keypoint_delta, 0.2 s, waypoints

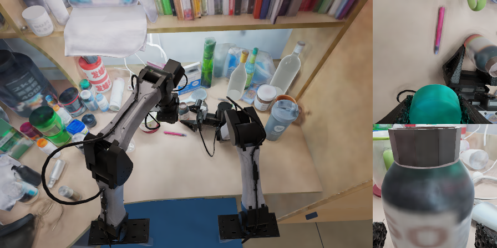R -14 862 556, -96 8 27, 27 4 96, 76. L -59 703 444, 11 99 12, 6 -13 99, 39. Camera 897, -1 86 51, 100 1 0

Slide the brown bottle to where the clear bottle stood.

R532478489499496496501491505 L498479497499502485501498516
